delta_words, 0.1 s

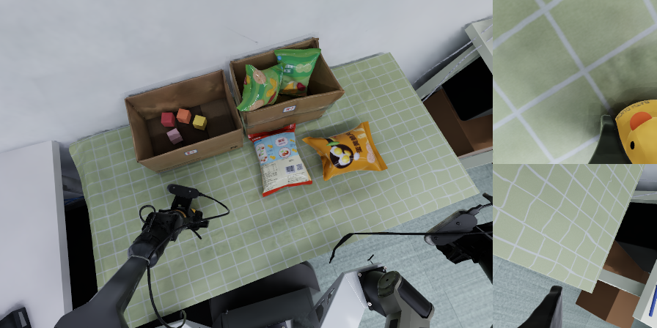R 468 508 24, 36 71 60, 43 -70 58, 100. L -175 749 35, 3 99 15, 97 0 -22, 42. Camera 763, 0 97 26, 100 0 0

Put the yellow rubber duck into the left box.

R right 0 tipaway 0 open 1 L right 1 up 29 close 9
